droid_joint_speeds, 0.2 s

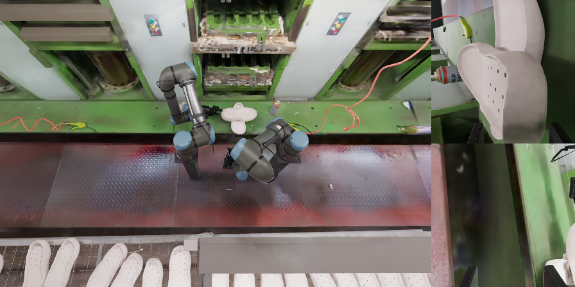R joints 43 -150 -137 -12 42 56, 69 53 101, 77 29 -57, 62 -12 78, 61. L joints -71 -156 -127 -10 26 209, 442 118 110, 10 -90 -42, 0 42 -91, 62. Camera -500 153 1663, 38 0 -92, 0 -100 0

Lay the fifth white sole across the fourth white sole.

[0.00, 0.00, 0.00, 0.00, 0.00, 0.00, 0.29, 0.03, 0.19, -0.09, -0.16, 0.01, 0.07, 0.29]
